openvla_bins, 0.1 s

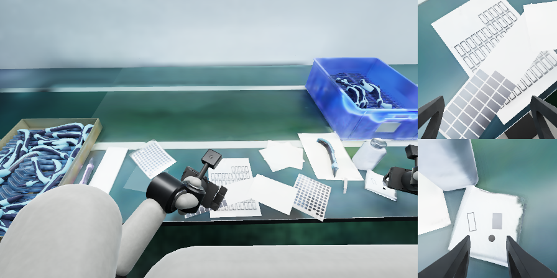R 623 142 701, 20 18 96, 94 23 -24, 36. L 2 148 633, 36 18 91, 82 40 -41, 88. Base. Camera 653, -1 -72 -70

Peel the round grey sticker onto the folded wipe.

129 127 117 128 129 128 161 128 128 128 128 128 128 255 128 128 128
